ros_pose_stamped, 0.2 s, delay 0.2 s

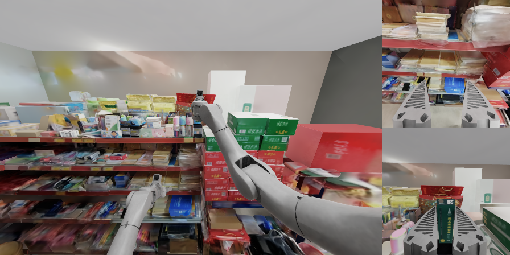R 716 -37 274, 100 -6 0, -6 -100 0, 54. L 535 229 -324, 77 0 -64, 2 -100 3, 118. Base. Camera -119 23 335, 96 0 -28, 0 -100 0
right_pose: {position: {x: 0.7165, y: -0.0371, z: 0.2739}, orientation: {x: 0.706, y: -0.023, z: 0.708, w: 0.021}}
right_gripper: {position: 0.0538}
left_pose: {position: {x: 0.5349, y: 0.2293, z: -0.3239}, orientation: {x: 0.905, y: 0.016, z: 0.426, w: 0.007}}
left_gripper: {position: 0.1185}
base: {forward: 0.0000, left: 0.0000, turn_left: 0.000}

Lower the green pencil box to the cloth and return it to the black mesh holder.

right_pose: {position: {x: 0.7153, y: -0.0350, z: 0.2538}, orientation: {x: 0.706, y: -0.024, z: 0.708, w: 0.020}}
right_gripper: {position: 0.0466}
left_pose: {position: {x: 0.5349, y: 0.2293, z: -0.3238}, orientation: {x: 0.905, y: 0.016, z: 0.426, w: 0.007}}
